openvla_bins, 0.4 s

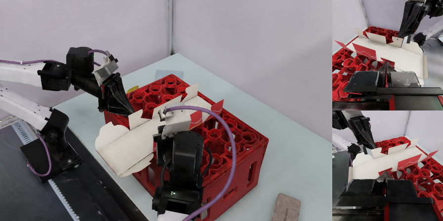R -8 73 768, -28 -53 80, 96 -17 23, 0. L -95 6 854, 87 41 -28, -48 57 -67, 0. Camera 817, 1 -76 -65

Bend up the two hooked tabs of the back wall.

128 128 128 129 128 128 0 128 128 128 127 128 128 0
